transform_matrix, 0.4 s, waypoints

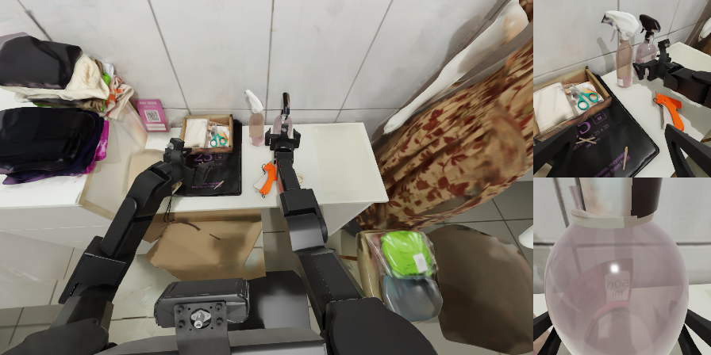R 712 -176 62, 98 -7 -20, -7 -100 0, 98. L 478 114 236, 73 -53 -43, -58 -81 1, 85. Camera 108 -59 816, 45 -5 -89, -5 -100 2
right matrix: 0.197 -0.071 0.978 0.712 -0.015 -0.997 -0.070 -0.176 0.980 -0.001 -0.197 0.062; gripper: 0.098
left matrix: 0.350 -0.585 0.732 0.478 -0.243 -0.811 -0.532 0.114 0.905 0.009 -0.426 0.236; gripper: 0.085

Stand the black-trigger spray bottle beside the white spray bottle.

right matrix: 0.211 -0.072 0.975 0.671 -0.015 -0.997 -0.070 -0.174 0.977 0.000 -0.212 0.067; gripper: 0.100
left matrix: 0.351 -0.585 0.731 0.478 -0.243 -0.811 -0.532 0.114 0.904 0.009 -0.427 0.236
